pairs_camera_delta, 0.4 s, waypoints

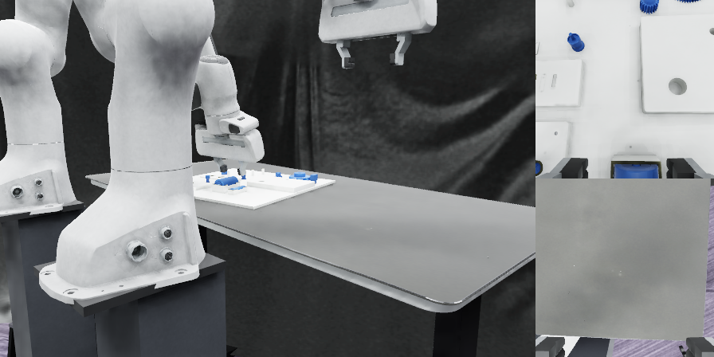R 172 -196 727, 1 98 18, 70 12 -70, 78. L -93 -24 1143, 13 91 40, 81 14 -57, 49. Camera 235, 0 -98 -18

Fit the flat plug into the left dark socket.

R: position x=+0 y=+0 z=+0 | L: position x=-22 y=-28 z=+53 rotation rx=+1.1 ry=-1.9 rz=+6.6 grip=-1
